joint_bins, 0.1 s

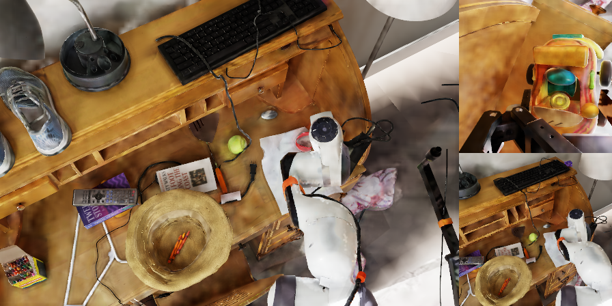R joints -53 63 1 -60 -18 137 -54, 482 -690 68, 0 -35 -94, -22 91 -34, 69. Camera 255 -60 1403, 30 -27 -91, -66 -75 0

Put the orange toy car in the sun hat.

133 115 127 112 127 129 134 89
